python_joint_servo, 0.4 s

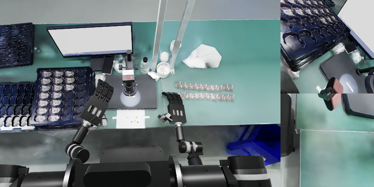R joints 92 -89 -95 -59 12 -21 8, 437 -242 29, 52 83 -21, 59 -52 -61, 117, tips -37 85 166, 68 209 226, 65 237 201, 67 256 169. L joints 94 104 107 107 149 21 73, 425 165 262, 23 -68 -70, -96 -29 -4, 118, tips -32 -92 165, 54 -217 211, 51 -244 186, 49 -262 153. Camera 60 -48 1466, 34 -2 -94, -4 -100 1
right.servo_j([1.603, -1.553, -1.667, -1.022, 0.213, -0.359, 0.134])
right.gripper.move(0.117)
right.move_thumb(-0.037, 0.085, 0.166)
right.move_index(0.068, 0.209, 0.226)
right.move_middle(0.065, 0.237, 0.201)
right.move_ring(0.067, 0.256, 0.169)
left.servo_j([1.647, 1.807, 1.859, 1.862, 2.598, 0.371, 1.276])
left.gripper.move(0.118)
left.move_thumb(-0.032, -0.092, 0.165)
left.move_index(0.054, -0.217, 0.211)
left.move_middle(0.051, -0.244, 0.186)
left.move_ring(0.049, -0.262, 0.153)

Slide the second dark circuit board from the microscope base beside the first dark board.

right.servo_j([1.574, -1.581, -1.652, -1.091, 0.215, -0.318, 0.096])
right.move_thumb(-0.037, 0.085, 0.167)
left.gripper.move(0.117)
left.move_thumb(-0.031, -0.092, 0.165)
